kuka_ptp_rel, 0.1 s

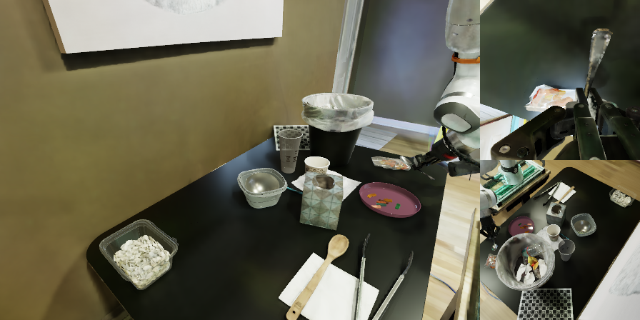R joints -17 36 -36 -136 135 146 -139, 294 -437 72, 49 -35 -80, 58 81 0, 5. Camera 203 603 545, 63 -63 -46, -72 -70 -3

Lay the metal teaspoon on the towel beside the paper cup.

PTP_REL {A1 0.17, A2 -0.06, A3 0.00, A4 -0.09, A5 -0.02, A6 -0.16, A7 -0.09}
GRIP(0.3)
